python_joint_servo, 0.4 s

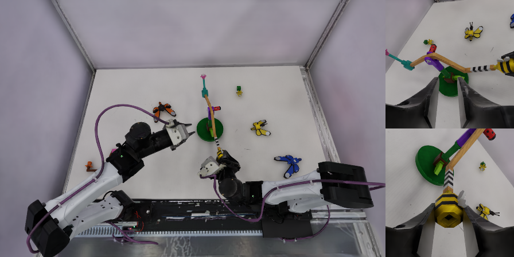R joints 84 73 20 31 64 -21, 183 -69 136, 93 32 -17, 36 -68 64, 34. L joints -42 53 38 8 19 25, 229 44 267, 47 -87 -12, -84 -40 -36, 24. Camera -150 17 968, 48 2 -88, -1 -100 -3
right.servo_j([1.462, 1.281, 0.354, 0.543, 1.109, -0.363])
right.gripper.move(0.034)
left.servo_j([-0.735, 0.922, 0.658, 0.136, 0.338, 0.429])
left.gripper.move(0.024)

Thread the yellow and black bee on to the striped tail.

right.servo_j([1.512, 1.237, 0.360, 0.432, 1.144, -0.307])
right.gripper.move(0.000)
left.gripper.move(0.023)
